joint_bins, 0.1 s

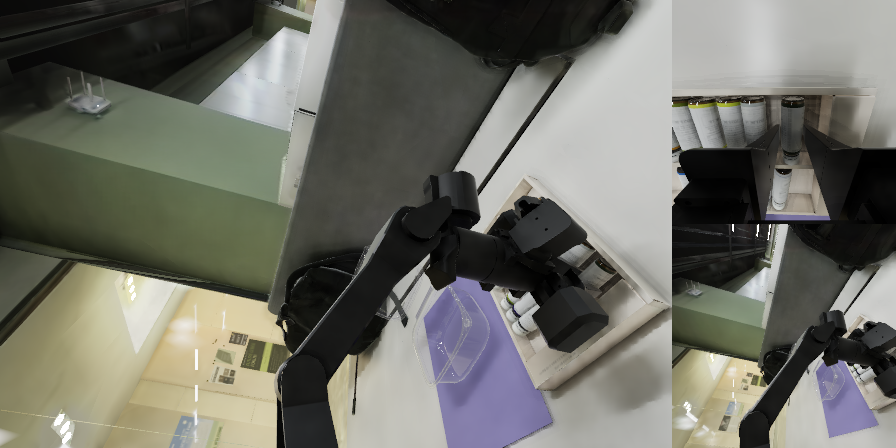R joints -20 153 124 -60 -1 67, 475 -170 21, 3 0 -100, -100 -5 -3, 27. Camera 195 -382 390, 78 61 -13, 5 -28 -96

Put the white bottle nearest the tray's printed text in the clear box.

128 126 129 125 128 128 87
